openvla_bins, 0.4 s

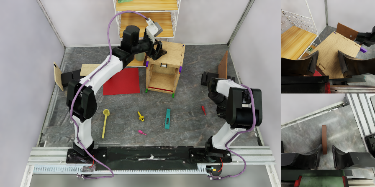R 464 114 983, 73 55 41, -34 81 -48, 39. L 98 -228 897, 86 -32 40, 48 77 -42, 69. Camera 955, -3 -50 -87

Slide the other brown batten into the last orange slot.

129 130 131 128 128 128 122 128 128 128 127 129 128 215
